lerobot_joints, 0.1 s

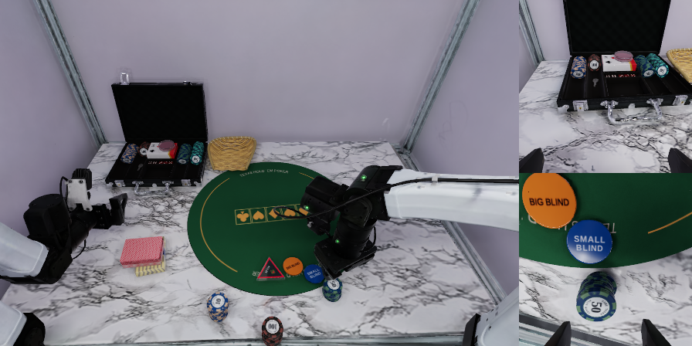R joints 53 92 66 -62 2 25, 175 -177 80, 5 1 -100, 46 -89 2, 51. L joints 0 89 12 63 4 -1, 365 388 96, 97 -7 -23, -6 -100 3, 95. Camera -160 -6 637, 76 0 -65, 0 -100 1
{"right_j1.pos": 52.9, "right_j2.pos": 92.0, "right_j3.pos": 66.0, "right_j4.pos": -62.4, "right_j5.pos": 1.7, "right_j6.pos": 25.1, "right_grip.pos": 54, "left_j1.pos": -0.3, "left_j2.pos": 89.0, "left_j3.pos": 12.4, "left_j4.pos": 62.7, "left_j5.pos": 4.1, "left_j6.pos": -1.1, "left_grip.pos": 100}

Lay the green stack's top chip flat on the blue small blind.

{"right_j1.pos": 53.8, "right_j2.pos": 93.6, "right_j3.pos": 68.7, "right_j4.pos": -65.7, "right_j5.pos": -0.4, "right_j6.pos": 25.5, "right_grip.pos": 54, "left_j1.pos": -0.3, "left_j2.pos": 89.0, "left_j3.pos": 12.4, "left_j4.pos": 62.7, "left_j5.pos": 4.1, "left_j6.pos": -1.1, "left_grip.pos": 100}
